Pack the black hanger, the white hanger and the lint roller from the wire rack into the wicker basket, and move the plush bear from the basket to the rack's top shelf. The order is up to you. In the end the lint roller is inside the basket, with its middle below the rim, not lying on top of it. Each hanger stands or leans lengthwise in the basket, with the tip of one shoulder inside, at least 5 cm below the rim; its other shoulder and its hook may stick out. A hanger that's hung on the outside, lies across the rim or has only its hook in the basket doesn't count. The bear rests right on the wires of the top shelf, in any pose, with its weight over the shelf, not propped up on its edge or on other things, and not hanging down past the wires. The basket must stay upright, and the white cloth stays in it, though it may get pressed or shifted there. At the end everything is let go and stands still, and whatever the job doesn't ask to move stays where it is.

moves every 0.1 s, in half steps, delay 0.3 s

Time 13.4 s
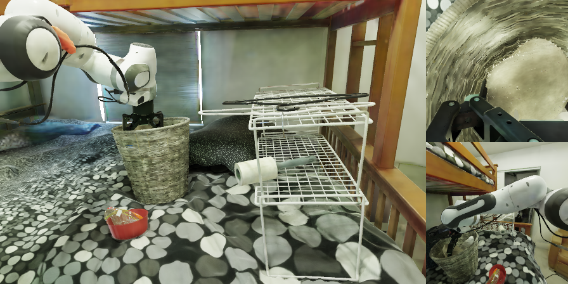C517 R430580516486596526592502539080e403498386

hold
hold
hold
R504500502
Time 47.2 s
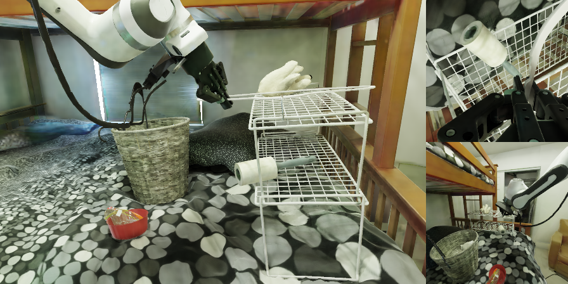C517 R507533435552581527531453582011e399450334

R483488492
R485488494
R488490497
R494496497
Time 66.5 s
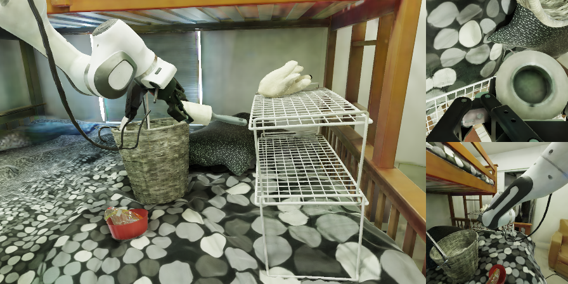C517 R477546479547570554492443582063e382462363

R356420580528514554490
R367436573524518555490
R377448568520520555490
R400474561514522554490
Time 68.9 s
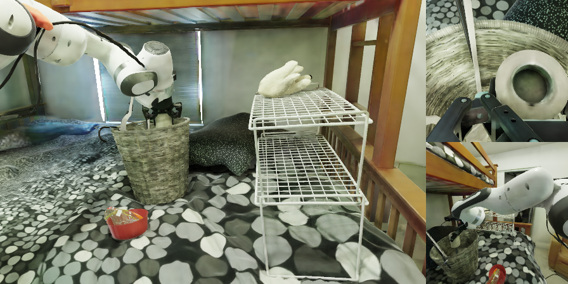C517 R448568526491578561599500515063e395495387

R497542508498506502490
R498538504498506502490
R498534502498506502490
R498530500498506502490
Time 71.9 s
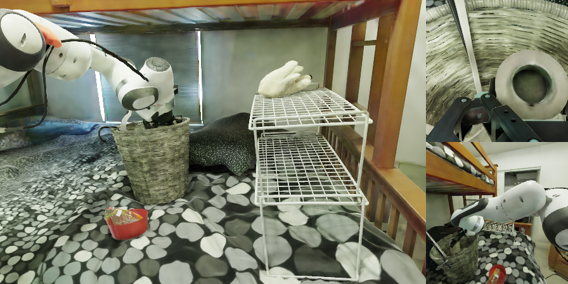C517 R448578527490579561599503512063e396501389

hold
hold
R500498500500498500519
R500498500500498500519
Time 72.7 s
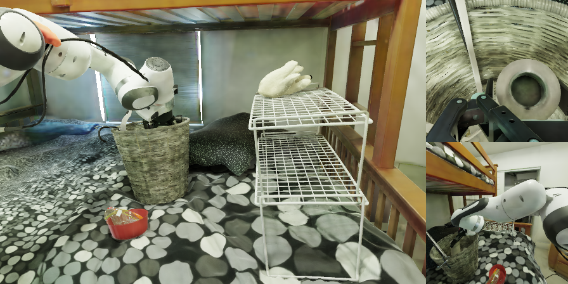C517 R448578527490579561599503512074e396500389

R484452468
R471432458500496502500
R467422452
R472422448502494504500
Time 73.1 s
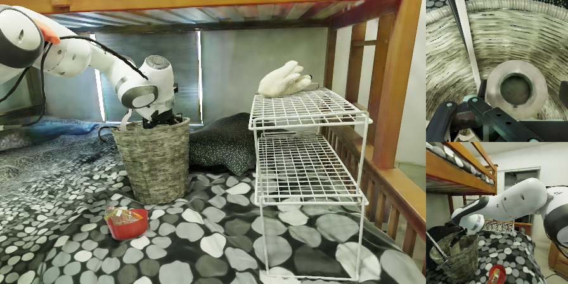C517 R448576526491579561599503511083e396498388

R494428443500496502500
R513436439
R523448442
R522454448
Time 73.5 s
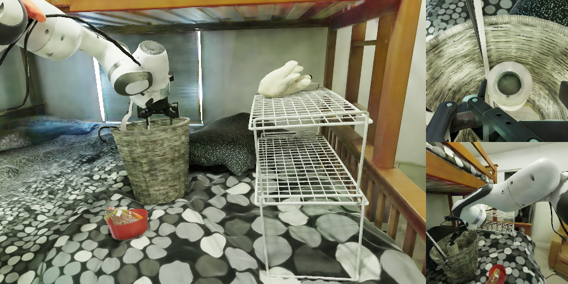C517 R445565522490578562599504511083e393488384

R517464458498496500500
R512470465
R507476475498496498500
R503478478
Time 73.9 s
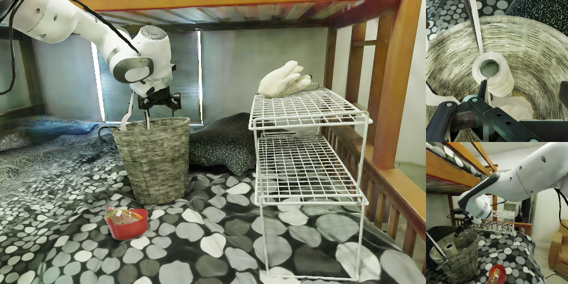C517 R449556515490578562599504511083e393480379

R500486486
R497492492
R496496496
hold
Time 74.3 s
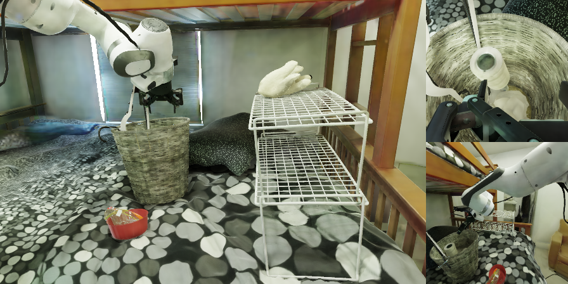C517 R451552511491579561599504510083e393476376

hold
hold
hold
hold
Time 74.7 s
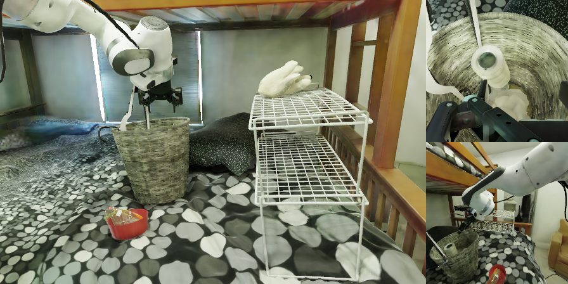C517 R451552510490579561599504511083e393475375

hold
hold
hold
hold
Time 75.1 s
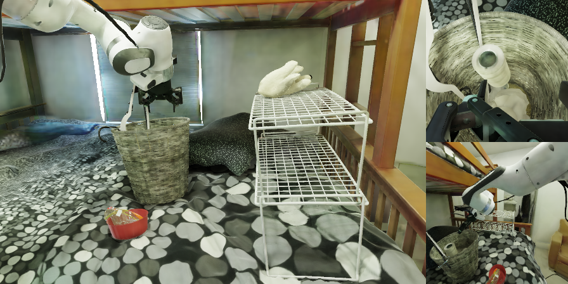C517 R450552510490579561599503512083e392475375

hold
hold
hold
hold
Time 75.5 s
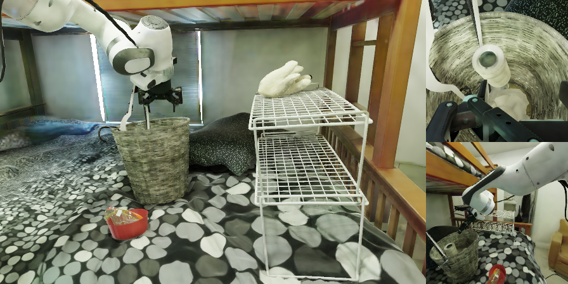C517 R450552510490579561599503512083e392475375

hold
hold
hold
hold
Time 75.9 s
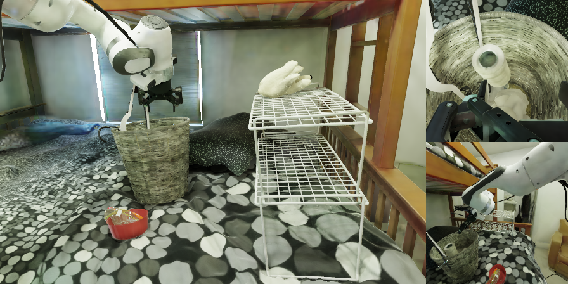C517 R450552510490579561599503512083e392475375

hold
hold
hold
hold
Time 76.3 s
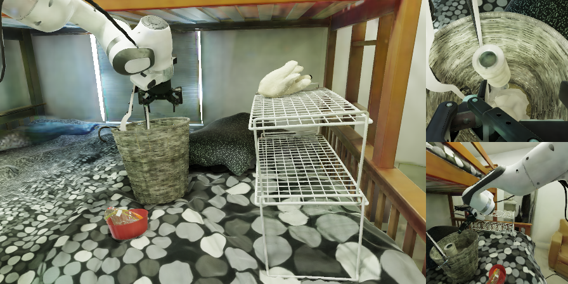C517 R450552510490579561599503512083e392475375

done
